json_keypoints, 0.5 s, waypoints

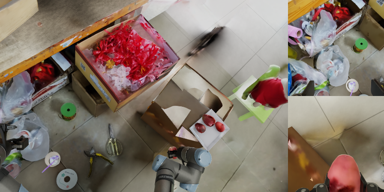R 329 -490 315, 25 5 -97, -18 98 0, 44. L 371 276 603, 48 0 -88, 1 -100 0, 87. Camera 157 17 1525, 38 -27 -89, -9 -96 25
{"right": {"points": [298.8, -496.0, 430.8, 334.8, -521.7, 314.7, 323.3, -458.3, 315.0]}, "left": {"points": [313.3, 275.5, 707.8, 371.9, 222.4, 602.8, 370.6, 329.7, 602.6]}}

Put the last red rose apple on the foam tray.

{"right": {"points": [269.2, -577.9, 532.9, 301.9, -570.0, 417.1, 288.7, -550.4, 417.1]}}
